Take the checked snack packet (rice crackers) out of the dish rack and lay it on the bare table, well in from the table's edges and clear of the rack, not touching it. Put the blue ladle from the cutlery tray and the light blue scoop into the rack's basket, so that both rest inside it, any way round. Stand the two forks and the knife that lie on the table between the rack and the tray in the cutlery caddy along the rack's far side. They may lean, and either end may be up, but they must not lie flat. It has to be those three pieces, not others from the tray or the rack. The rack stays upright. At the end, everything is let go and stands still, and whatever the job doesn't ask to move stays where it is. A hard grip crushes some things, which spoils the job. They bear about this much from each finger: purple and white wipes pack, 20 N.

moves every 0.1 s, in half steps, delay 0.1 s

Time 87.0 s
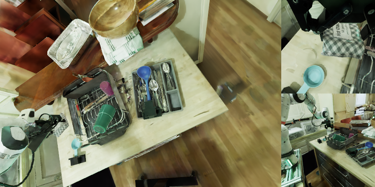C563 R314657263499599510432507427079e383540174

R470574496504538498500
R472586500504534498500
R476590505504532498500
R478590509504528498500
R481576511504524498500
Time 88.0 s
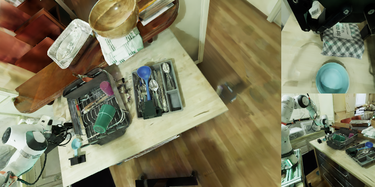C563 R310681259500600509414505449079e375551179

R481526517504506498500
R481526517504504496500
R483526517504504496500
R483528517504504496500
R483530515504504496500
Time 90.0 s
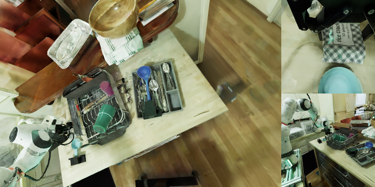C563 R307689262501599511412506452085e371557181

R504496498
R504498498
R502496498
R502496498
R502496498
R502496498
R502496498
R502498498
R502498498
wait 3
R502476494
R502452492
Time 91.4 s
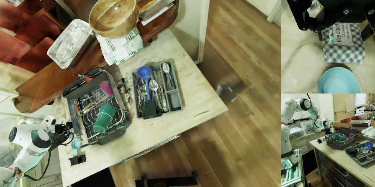C563 R308688262502599511413507452085e371556180

R504420470500504500465
R507398448502510502465
R516410423502514504467
R525432404504516504477
R532452394504518504486
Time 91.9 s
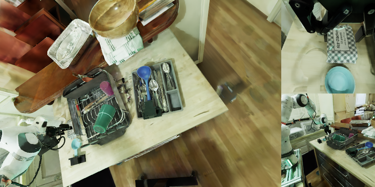C563 R307674257501599512410506456060e375547175

R528474422504514504495
R530482426506514506500
R532486428508514508500
R534488426509514510500
R527488438507512510500
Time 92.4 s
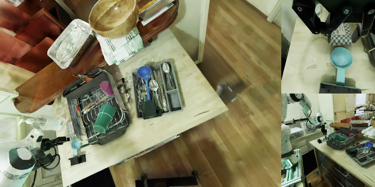C563 R312670241502599513406506465050e380537165

R525492447507512510500
R522496459507510510500
R518500465507510510500
R514502471507508510500
R511500477506506508500
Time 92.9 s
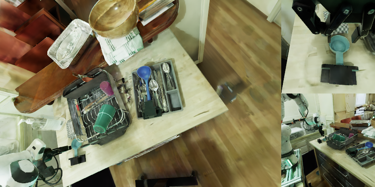C563 R317670231500599514404504472050e383532160

R507500484504506508500
R503498488504504508500
R501496490504504508500
R501496490506504508500
R500496492506504508500
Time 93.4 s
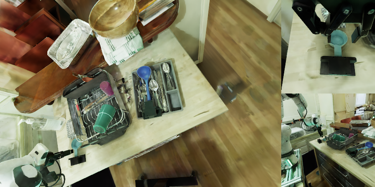C563 R320671226499599514403502474050e385530158

R498496496504504508500
R494494502504502506500
R492494506504502506500
R490492509504502506500
R490494509504502506500
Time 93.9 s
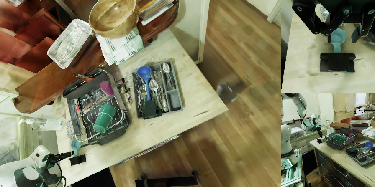C563 R321671225498599515403502476050e386529157

R492494506
R496496502
hold
hold
hold
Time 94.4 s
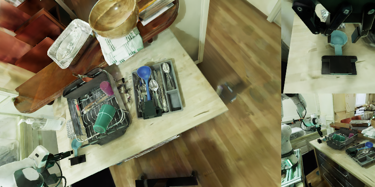C563 R320671226496598517403500476050e385529157

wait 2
R500532500
R500562500
R500566500
R498576504
R494578506
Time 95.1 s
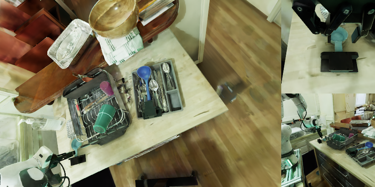C563 R321675225495598517403499477050e383531158

R492568508
R493560510
R491542515
R489528517
R487518517502498498460
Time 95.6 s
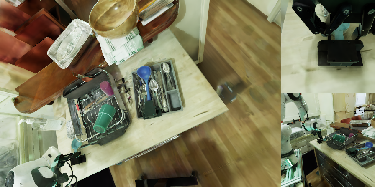C563 R322685224495599516403499477050e379535161

R487512517502498498460
R487512515502498498460
R491512513502498498461
R494512508500498498470
R498510504500500498477
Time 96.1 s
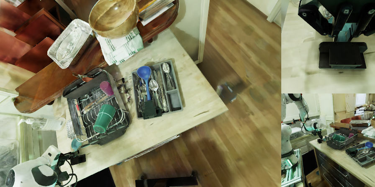C563 R320685225495598517403499476023e377536162

R502510500498500498478
R504510498498500498478
R506510496
R506510496
R506510496
R506510496
R506488496
R506466496
R506428496
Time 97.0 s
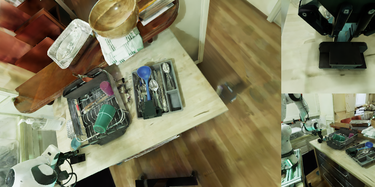C563 R319685226495598517403499476023e377536162

R506390496
R504394494
R505414490
R509444485
R513468483
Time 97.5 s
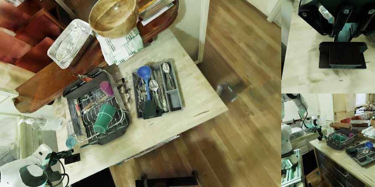C563 R318675228496598518403500477023e382532159

R515478483
R515478483
R513476485
R509478489
R506484492
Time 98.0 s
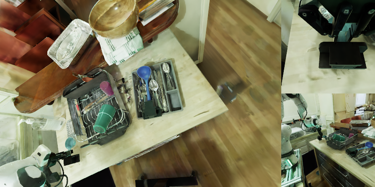C563 R320673226496598517403501476023e384531158

R502492494
hold
R498506500
R498506502
R496506504
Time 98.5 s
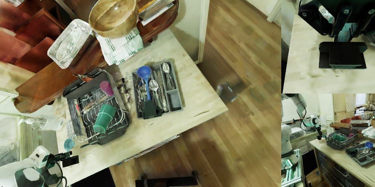C563 R321671225496599516403500476023e386529156

R496506504
R496506504
R496506504
R496506504
R496504504
R494502506
R494500506
R494500506
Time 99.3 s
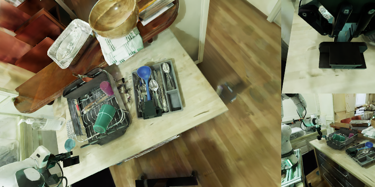C563 R321671225496599516403500476023e386529157

R494500506
R496500504
hold
hold
hold
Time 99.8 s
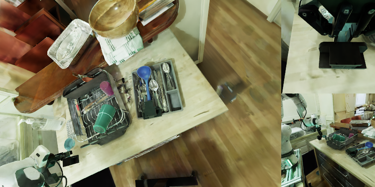C563 R320671226496599516403500476023e386529157

hold
R506464508498498498490
R511428515494494496490
R528398539490492493490
R543376556487490489490
R552390565487490489490
R552412567489490491490
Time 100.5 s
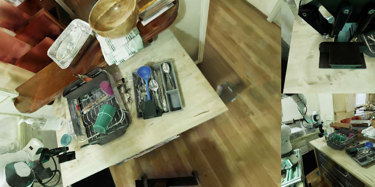C563 R323660233498599512404502473022e390527156

R550436563489492491490
R534464538492494492490
R532476542492496494490
R535482552492496494490
R542482568492494492490
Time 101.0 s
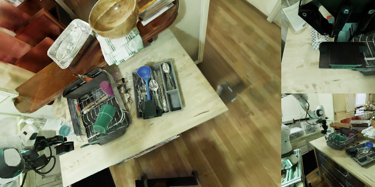C563 R331649245501600508405504469022e394526157

R533488554494496494490
R533492560494496494490
R534494564494496496490
R538494576492496496490
R531496558494498496490
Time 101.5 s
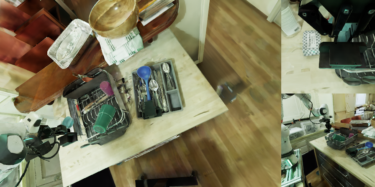C563 R337646257502600506406504466022e394529162

R532500564494498496490
R532504566494496496490
R536504576494496496490
R529504560494498496490
R532508564
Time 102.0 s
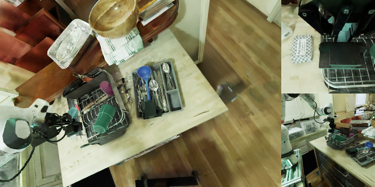C563 R344646269503600504407504464022e393533169

R532510568494498498490
R536512578494496500490
R529508560
R530512564
R530516568
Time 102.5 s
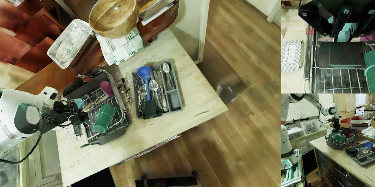C563 R350648282502600503407503463022e392538177

R532518578496496500490
R525514561
R528520565
R528524569494498500490
R530526576494496502490
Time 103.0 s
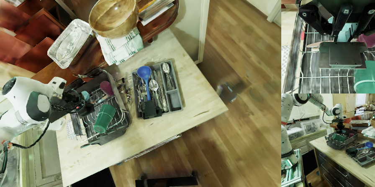C563 R356651294501600503408502462022e392545185

R521522561
R515534545
R506542530
R501546522494498500490
R499534514
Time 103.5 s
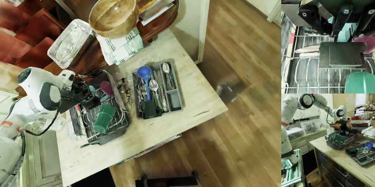C563 R360657303500600502408500460022e393554192

R501528510
R500524504
R500522502
R500520500
R500516502
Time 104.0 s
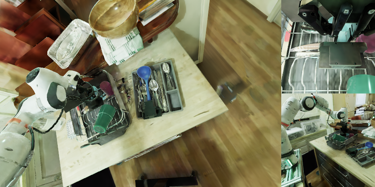C563 R360663305500600500408500460022e392558195

R500514502
R500516504
R500518504
R498516506
R498512506
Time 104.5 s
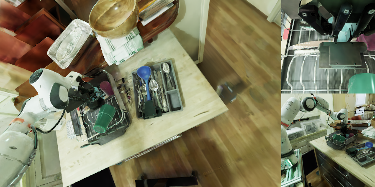C563 R360666304500600499408500460022e392559195

R498506506
R498504506502500500520
R498504506502500500520
R498504506502500500520
R500504504502500500513
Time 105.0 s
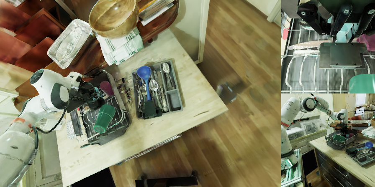C563 R360666304500600499408500460033e392560196

R502504502500500500505
R502504502
hold
hold
hold
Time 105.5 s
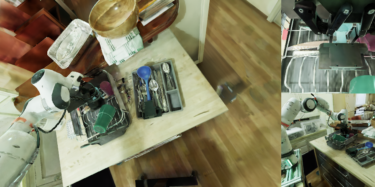C563 R360667305499600500408499460043e392561196

hold
hold
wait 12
R500474498
R500448498
R526418499498504498523
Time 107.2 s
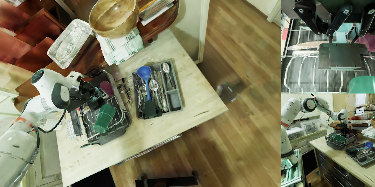C563 R360666305500600499409500459043e393560196

R554398495496510498523
R582410491494512496521
R598432489494514496513
R599456484494512496500
R571478482496508498500
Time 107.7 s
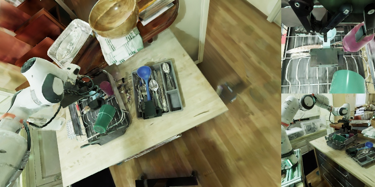C563 R371652306501600497407500464066e397556194

R569490476496506498500
R573492472496506498500
R586490467494506498500
R570488468
R574488468496504500500
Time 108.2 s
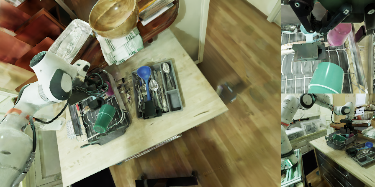C563 R386651306503600494405501469066e401554194

R576490466496504500500
R586492463496506500500
R566492466
R568494464496504502500
R572496464496504502500
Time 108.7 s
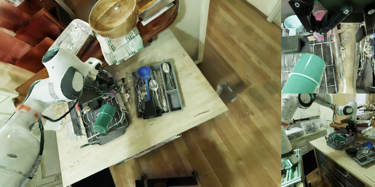C563 R400651304504600492404501473066e406551194

R582498463496506502500
R564496466
R566498466498504502500
R568500464498506502500
R578502464498506502500
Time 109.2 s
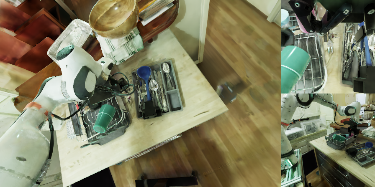C563 R415652302504599489403501476066e410550194

R560500469
R562504469498504504500
R566506468500506504500
R570508468498506504500
R558506471500506504500
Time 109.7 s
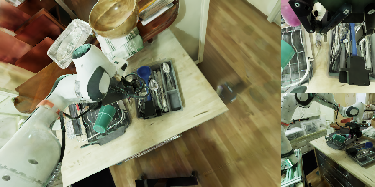C563 R429654298504599486402501479066e415550193

R549506475500506504500
R537508478500506504500
R529510480500504504500
R525510481500504504500
R521510485
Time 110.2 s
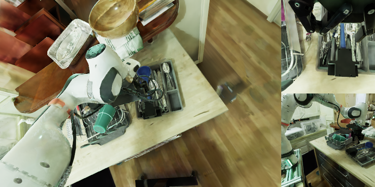C563 R439656295504599484402501483066e418550193

R519510487
R515510489502504504500
R515510489502504504500
R514510491502504504500
R514510491502504504500
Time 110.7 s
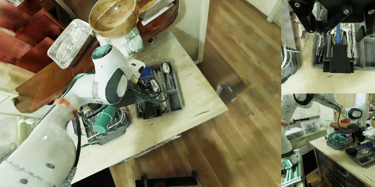C563 R444657294504599483401501484066e419550194

R508508494
R504506494
R498504496504502504500
R496504496504500504500
R496504496504500504500
R496504496504502504500
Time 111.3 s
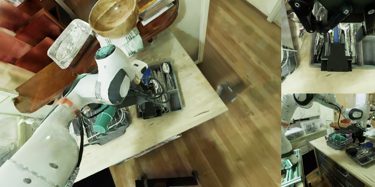C563 R445658293504598483401501485066e420550194

R496502498504502504500
hold
R496496498
R496494496
R494494496
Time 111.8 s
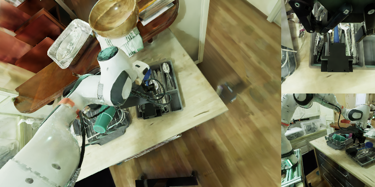C563 R445659293502599484401500486066e420550194

R496494496
R498496498
hold
hold
hold
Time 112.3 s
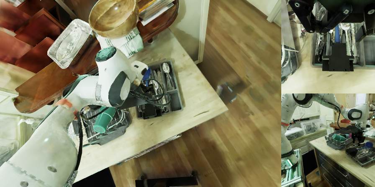C563 R445658293502599484401500486066e420549193

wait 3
R502532498
R502562492500498500500
R502568492
R502576492
R500574496
R498564498
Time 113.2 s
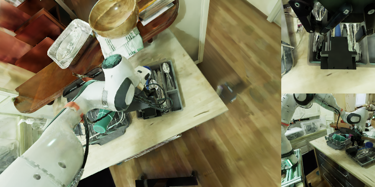C563 R446667290503599484401501485066e420550194

R498554500
R496536504
R496520506
R496510508500498502460
R496506508500498504460
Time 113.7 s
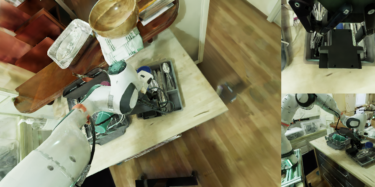C563 R446674289503599484401501485065e419553196

R496506508500498504460
R496506508500500502460
R498506508500500502460
R498506508500500502460
R498506506500500502460
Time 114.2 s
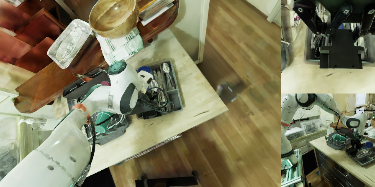C563 R445674289503599484401500485046e420553196

R498506506
R500506504
R500506504
R500506502
R500486502
